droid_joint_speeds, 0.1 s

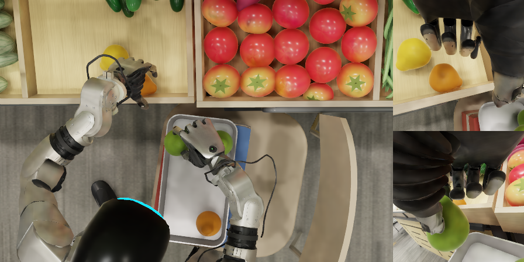R joints -40 -15 6 11 -53 -40 30, 213 24 330, -37 47 -80, -71 -70 -9, 37, tips -8 -85 141, -9 -135 139, 5 -90 99, 16 -92 90, 31 -98 80. L joints -53 41 -17 -2 41 37 -60, 285 140 336, -44 -41 -80, 82 17 -54, 68, tips -24 65 139, -23 152 133, -3 95 93, 11 99 86, 25 101 78. Camera 359 -71 1457, -10 7 -99, 39 -92 -10

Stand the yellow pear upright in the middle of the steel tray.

[0.06, 0.04, 0.06, -0.14, -0.22, 0.12, 0.02, 0.58, 0.000, 0.000, 0.000, 0.000, 0.000, 0.000, 0.000, 0.000, 0.000, 0.000, 0.000, 0.000, 0.000, 0.000, 0.000, -0.37, 0.03, -0.44, 0.33, 0.36, -0.01, -0.12, 0.02, 0.000, 0.000, 0.000, 0.000, 0.000, 0.000, 0.000, 0.000, 0.000, 0.000, 0.000, 0.000, 0.000, 0.000, 0.000]
